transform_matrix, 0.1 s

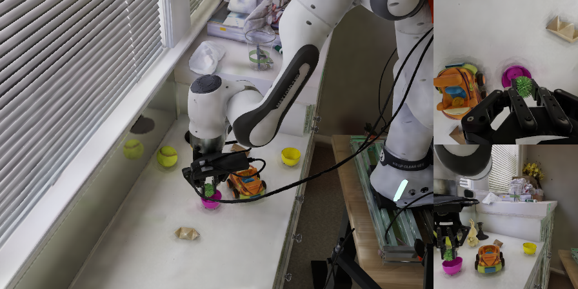R 543 130 61, 0 -2 -100, 94 33 -1, 28. Camera 477 1007 959, 4 -77 -64, -100 -5 0
matrix: -0.328 0.945 -0.001 0.543 0.944 0.328 -0.022 0.130 -0.020 -0.008 -1.000 0.061; gripper: 0.028

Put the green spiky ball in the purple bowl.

matrix: -0.344 0.939 -0.001 0.539 0.939 0.344 0.000 0.130 0.000 -0.001 -1.000 0.060; gripper: 0.000
